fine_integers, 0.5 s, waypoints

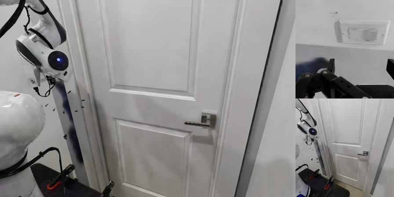R 443 429 504, 40 88 -27, 12 24 96, 84. Camera -93 -414 690, 83 40 -39, 42 -91 -3
44261,42950,50446,4954,22638,17276,8382

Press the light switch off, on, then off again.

done
